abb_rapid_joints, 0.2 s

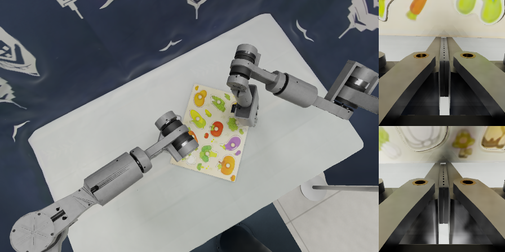R joints -45 91 69 -81 27 129 -4, 393 -229 21, -18 -29 -94, 73 -68 7, 0. L joints 0 92 -1 -65 -91 73 52, 457 48 16, 3 1 -100, -72 69 -1, 0. Camera 312 63 838, 20 -11 -97, -49 -87 0
T_ROB_R: MoveAbsJ [-44.9,91.0,68.8,-80.5,26.8,129.1,-3.7], vmax, fine, tool0;
T_ROB_R: g_MoveTo 0.0;
T_ROB_L: MoveAbsJ [-0.3,91.6,-1.3,-65.4,-91.0,72.9,52.5], vmax, fine, tool0;
T_ROB_L: g_MoveTo 0.0;

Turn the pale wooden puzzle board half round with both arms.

T_ROB_R: MoveAbsJ [-43.3,90.1,68.3,-77.4,28.0,127.2,-9.2], vmax, fine, tool0;
T_ROB_L: MoveAbsJ [-0.1,91.0,-1.3,-68.2,-90.8,73.6,45.9], vmax, fine, tool0;
